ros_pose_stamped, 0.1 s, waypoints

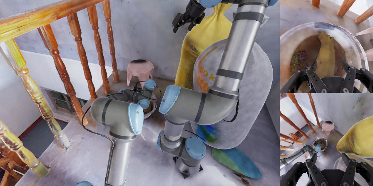R 373 -354 722, 48 3 -88, 3 -100 -2, 87. L 561 -194 90, 43 11 -89, 78 -55 31, 88. Camera -278 136 997, 69 -28 -67, -37 -93 0
right_pose: {position: {x: 0.3734, y: -0.3540, z: 0.7219}, orientation: {x: -0.968, y: -0.013, z: -0.249, w: 0.013}}
right_gripper: {position: 0.0873}
left_pose: {position: {x: 0.5606, y: -0.1935, z: 0.0895}, orientation: {x: 0.851, y: 0.472, z: 0.222, w: 0.059}}
left_gripper: {position: 0.0876}

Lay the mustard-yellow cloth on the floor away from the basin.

right_gripper: {position: 0.0874}
left_pose: {position: {x: 0.5619, y: -0.1935, z: 0.0838}, orientation: {x: 0.858, y: 0.463, z: 0.217, w: 0.049}}
